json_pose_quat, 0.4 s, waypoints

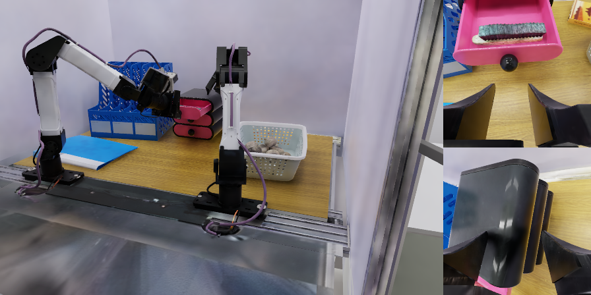R 581 -78 179, 77 44 -47, 16 -84 -52, 84. L 327 19 160, 94 -8 -32, -9 -100 -2, 51. Camera -763 -522 493, 89 28 -36, 31 -95 0
{"right": {"position": [0.581, -0.078, 0.179], "rotation": [0.279, -0.856, 0.046, -0.434], "gripper": 0.084}, "left": {"position": [0.327, 0.019, 0.160], "rotation": [0.019, 0.812, -0.040, 0.582], "gripper": 0.051}}

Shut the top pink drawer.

{"right": {"position": [0.571, -0.084, 0.151], "rotation": [0.262, -0.872, 0.047, -0.411]}, "left": {"position": [0.390, 0.014, 0.158], "rotation": [0.013, 0.813, -0.033, 0.582], "gripper": 0.050}}
